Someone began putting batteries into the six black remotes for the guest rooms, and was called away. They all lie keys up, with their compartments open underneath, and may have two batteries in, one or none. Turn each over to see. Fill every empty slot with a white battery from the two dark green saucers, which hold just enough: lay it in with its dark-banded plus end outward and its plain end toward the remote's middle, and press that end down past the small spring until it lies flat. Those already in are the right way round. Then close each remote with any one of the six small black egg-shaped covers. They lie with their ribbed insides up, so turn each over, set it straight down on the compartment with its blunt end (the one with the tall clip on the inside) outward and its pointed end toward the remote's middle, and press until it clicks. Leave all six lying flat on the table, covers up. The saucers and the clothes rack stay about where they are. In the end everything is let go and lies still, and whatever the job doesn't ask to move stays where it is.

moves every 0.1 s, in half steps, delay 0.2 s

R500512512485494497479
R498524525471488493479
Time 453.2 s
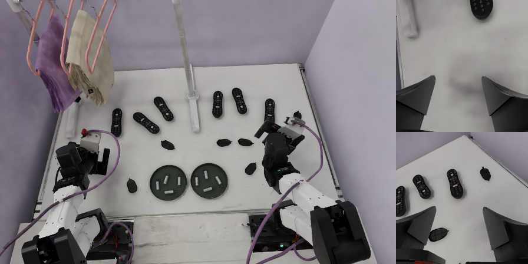C559 R571710376537521590589520459086 L396728355492560580596525490087

R490558520437476487485
R483576515413464484500
R481576504398458488500
R487574494391458496500
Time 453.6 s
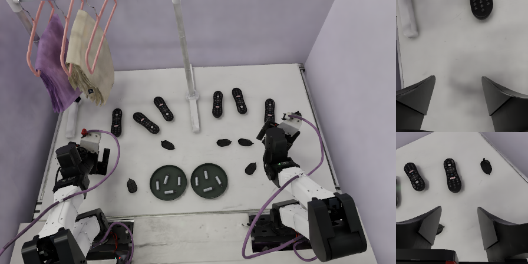C559 R570717378533537587592510461066 L396728355492560580596525490087

R492552497392466504500
R496534502395470511500
R498514511404476516500
R499500516412482522500
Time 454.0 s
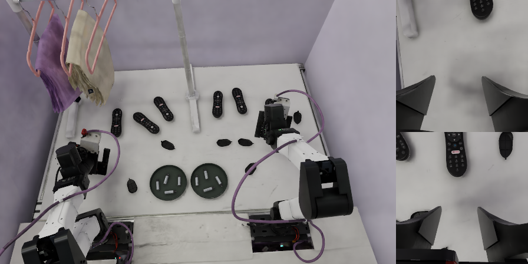C559 R569726383521575563597492477066 L396728355492560580596525490087

R502492523421488523500
R504488527430492524500
R519490574454496520500
R531492621476500515500
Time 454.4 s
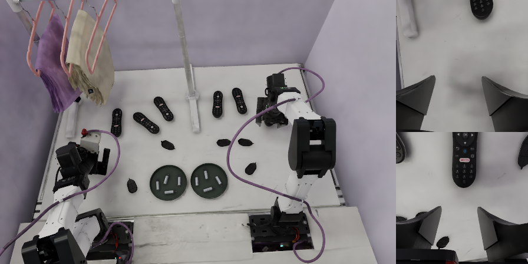C559 R569728394510595531599494486066 L396728355492560580596525490087

R535496618492502509500
R532500590501502506500
R523498539
R516490523501500503500
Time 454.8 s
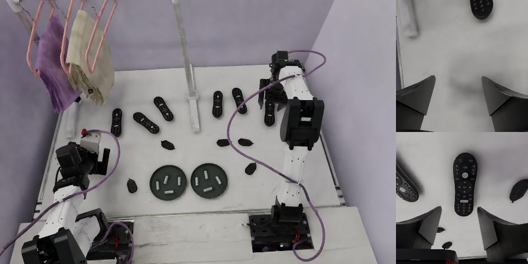C559 R573729415503597522599500485066 L396728355492560580596525490087

R514486516
R511490505
R511490502
R511490502
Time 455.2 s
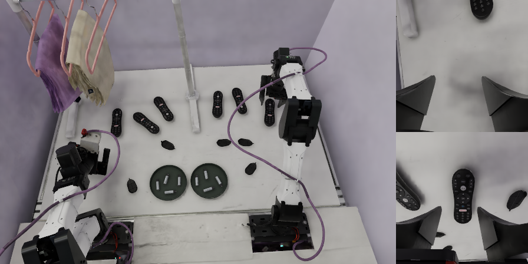C559 R574729419502597523599501484066 L396728355492560580596525490087

R511490502
R512490503
R511492502
R507496500
hold
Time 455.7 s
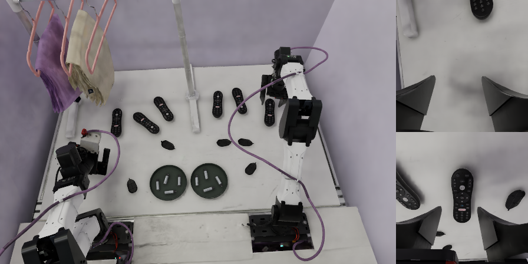C559 R575728419502597523599502484066 L396728355492560580596525490087

hold
hold
hold
hold
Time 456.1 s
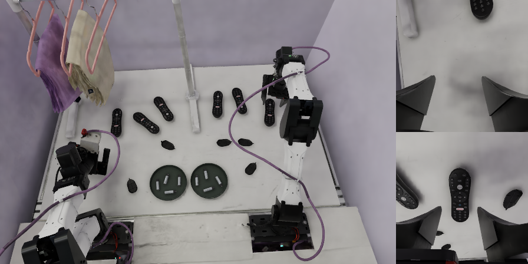C559 R576728419502597522599502485066 L396728355492560580596525490087

R500510512506500499500
R501520520508500498500
R501540520508500498500
R500558514
R499568497498500499500
R499562490496500499500
R499544494
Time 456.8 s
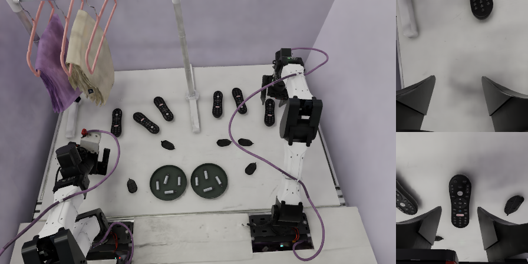C559 R576732420502597524599502485066 L396728355492560580596525490087

R499528497
R500518500
R500516500
R499516497
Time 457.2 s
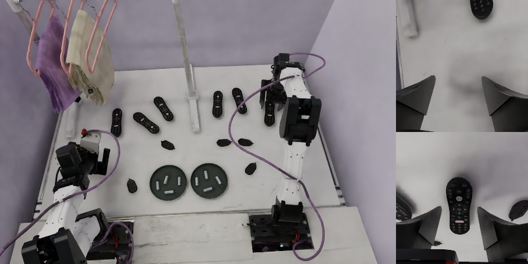C559 R576737420502597523599502485066 L396728355492560580596525490087

R499516497
R499514497
R500506500
hold
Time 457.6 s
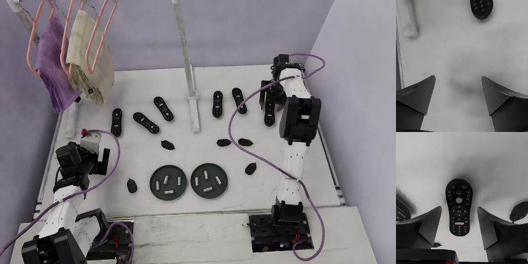C559 R576738419502597523599502485066 L396728355492560580596525490087

hold
hold
hold
hold
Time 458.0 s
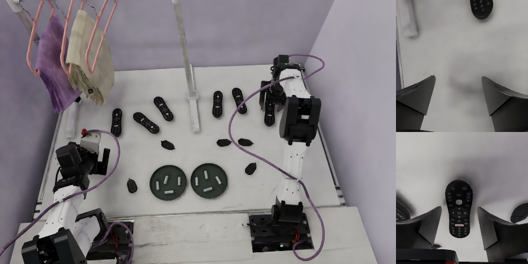C559 R576739420502597523599502485066 L396728355492560580596525490087

R499500497498500499460 L525490502506502483493
R499500497498502499460 L550480504514504464493
R499500497498502499472 L603462510522508426495
R499500497498502499487 L647448512528514394500
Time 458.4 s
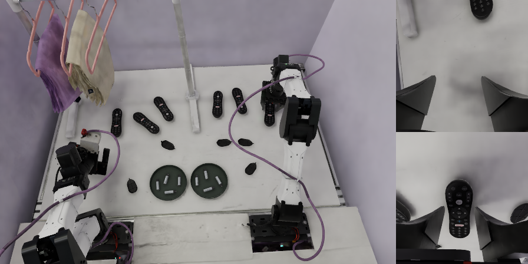C559 R576739420502597523599502485047 L396727355494559580597523491082

R499500497498502499487 L669420519529524371500
R499500497498502499487 L677392529530532362500
R499484497 L671358535529542364500
R502470497 L667336532527550370500
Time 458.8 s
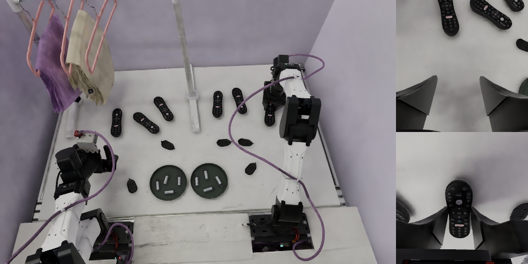C559 R576739420502597523599501485040 L413721357519546587598481489080

R492444490502504504490 L664342516510562378500
R480418490511506509490 L660346499499570385500
R455406526535512523490 L674380493467582393500
R431390558559516538490 L684404496444592399500
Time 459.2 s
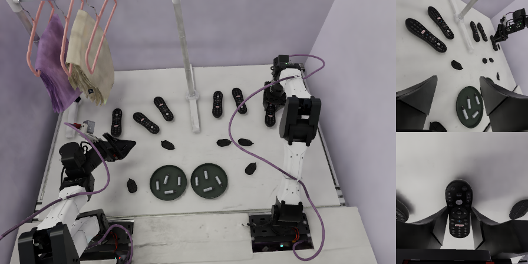C559 R576738418503598521599500484040 L433707362551520584571435472080

R397370574577520557490 L684432507439592422500
R372356584589518572490 L673462512440584442500
R344342556588512585490 L622476503461560465500
R328328534585504596490 L578486498480538480500
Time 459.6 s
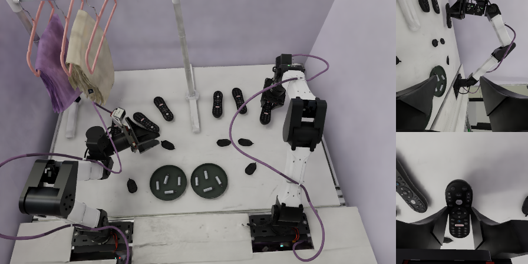C559 R570731419492593536596517476040 L465702364588506547514402487080

R318320501578494603490 L532480492495518490500
R317312477572484609490 L512478496504510493500
R319316452565472609490 L507476500508506495500
R321318431559462607490 L507478500508506495500
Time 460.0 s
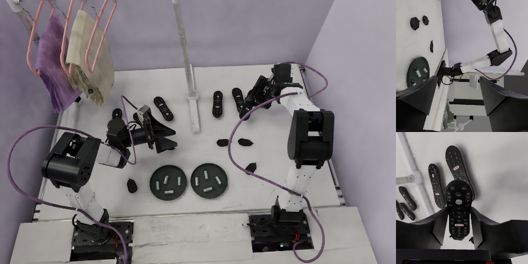C559 R548719416463570561579558480040 L477703364596503529502400503080

R325326410551452602490 L507480500509506497500
R331332393547442597490 L507480500509506497500
R327364366529432588490 L507484500508504498500
R322396341516422582490 L506490499506504499500
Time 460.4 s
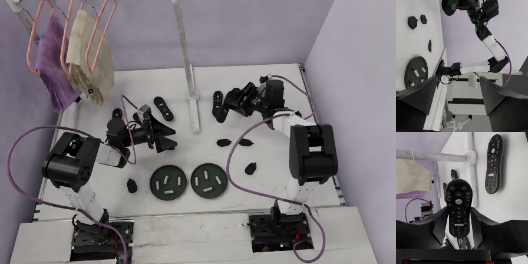C559 R523707404431535564544590498040 L477702364596502528501400503080

R331440342502420563490 L503498499
R349482354491424547490
R404494395491446528490
R444488428498466518490
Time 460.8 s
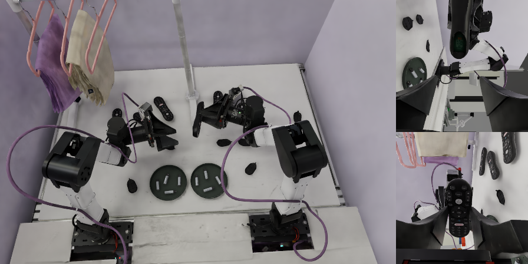C559 R495701383407507537509599504040 L478700364597500526500400499080

R478472460506482513490
R494468480511490512490
R500474486511492509490
R500480486510494507490
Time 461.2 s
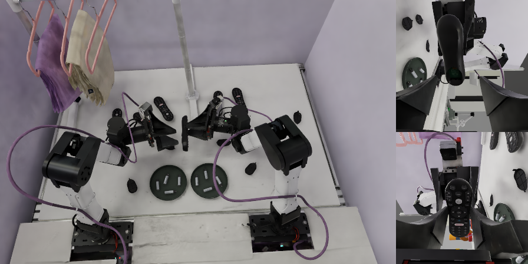C559 R485703374402502521502600497040 L478700364597500526500400499080

R500482486510494507490
R499482487510494507490
R499482490508494505490
R498486492508496503490
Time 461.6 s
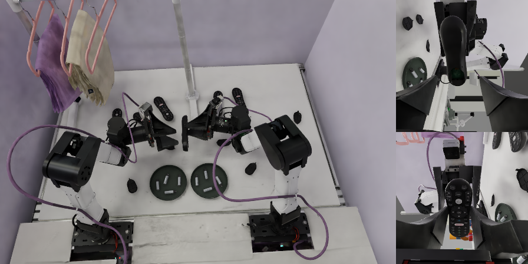C559 R485702373402501520500600498040 L478701364597500526500400499080

R499492494
R498496499
R498496499
hold
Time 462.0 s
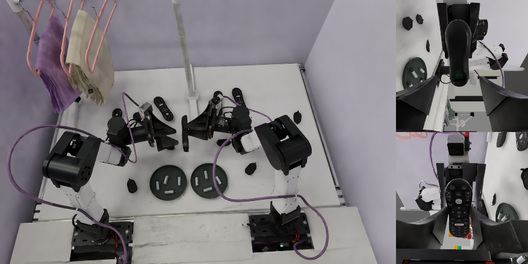C559 R486701372402498518499600501040 L478701364597500526500400499080

hold
hold
hold
hold
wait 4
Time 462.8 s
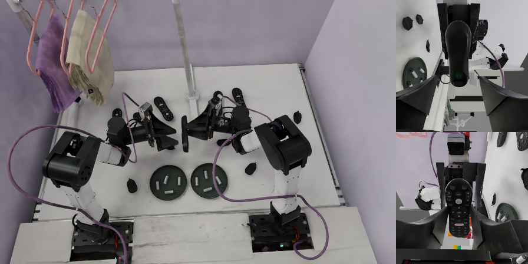C559 R485701372402498518499600502040 L478701364597500526500400499080

hold
hold
hold
hold
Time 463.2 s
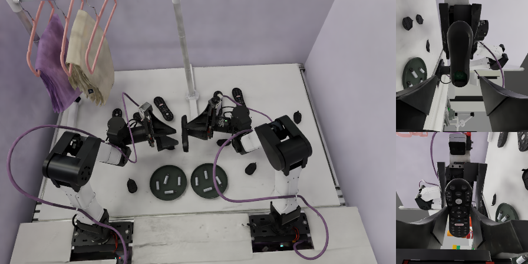C559 R485700372402498518498600503040 L478701364597500526500400499080

hold
hold
hold
hold
